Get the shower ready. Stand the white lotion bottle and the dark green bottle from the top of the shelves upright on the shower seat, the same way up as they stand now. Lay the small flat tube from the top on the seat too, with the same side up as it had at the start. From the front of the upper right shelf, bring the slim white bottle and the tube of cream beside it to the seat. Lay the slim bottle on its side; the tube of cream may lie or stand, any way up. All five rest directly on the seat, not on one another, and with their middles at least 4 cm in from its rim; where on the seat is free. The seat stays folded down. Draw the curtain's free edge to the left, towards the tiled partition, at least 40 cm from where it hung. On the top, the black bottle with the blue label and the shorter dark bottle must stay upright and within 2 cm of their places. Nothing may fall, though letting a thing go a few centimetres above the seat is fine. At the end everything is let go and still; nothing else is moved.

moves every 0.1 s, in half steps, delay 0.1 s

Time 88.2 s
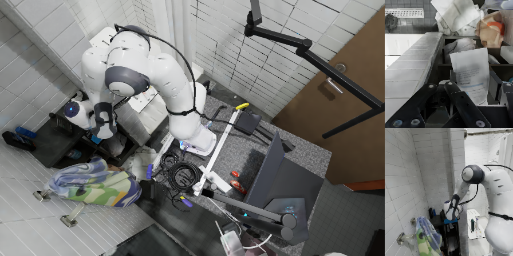C571 R383784341497600506433503426045e458631344

R626594613485582495490
R618600617488580495490
R611604624490576495490
R606606628492572494490
R599608631495566494490
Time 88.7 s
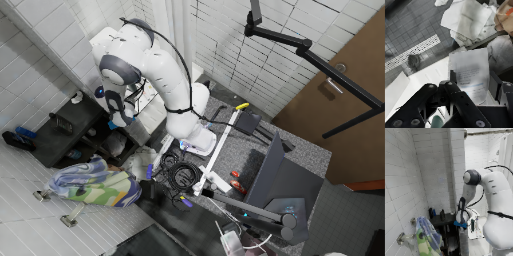C571 R409803365504600496405503469045e455638359

R593608637496560495490
R576612644499550496490
R562616653500540497490
R539624660502520499490
R523630666503504500490
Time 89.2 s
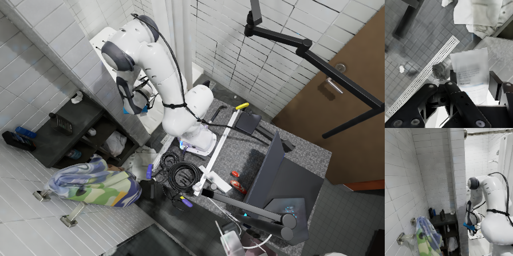C571 R425820388507599492400507497045e452651377

R500638667505482503490
R486642666507466502490
R467646662511448501490
R453648658514438501490
R429648650518432503490
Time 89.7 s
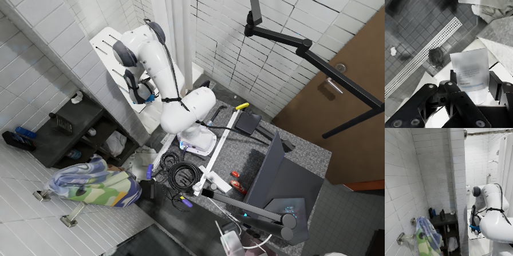C571 R425842416506600494402505483045e452674394

R413648640520428504490
R396640618525434507490
R384632599528440510490e473682478
R390620572527450513490
R393608554527458513490
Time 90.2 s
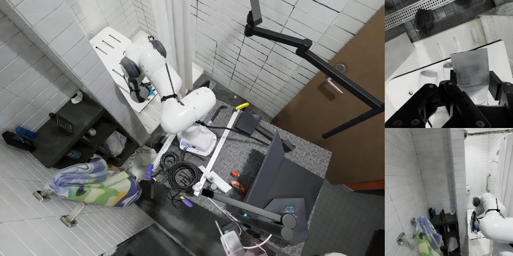C571 R409865436500600506415503448045e450703397

R422596539523470511490
R447588533519478507490
R470576529515484505490
R483566529513488502490
R488554526511490501490
